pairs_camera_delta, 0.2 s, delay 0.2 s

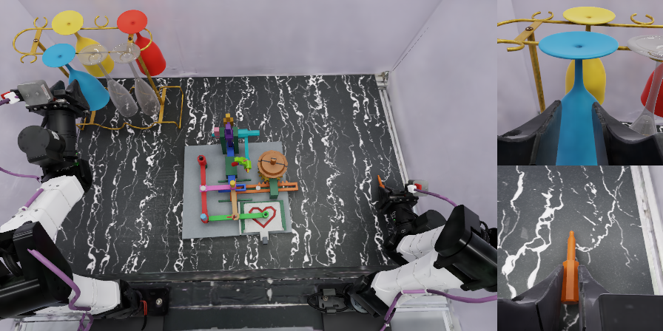R 435 74 858, -3 -80 60, 100 -2 3, 15. L -444 -200 654, -15 -98 11, 99 -14 6, 31. Camera 839, 1 -37 -93

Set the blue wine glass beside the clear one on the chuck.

R: rotation rx=+0.0 ry=+0.1 rz=+0.0 grip=-15 | L: position x=-3 y=-28 z=+6 rotation rx=-0.5 ry=-0.8 rz=-0.5 grip=-1
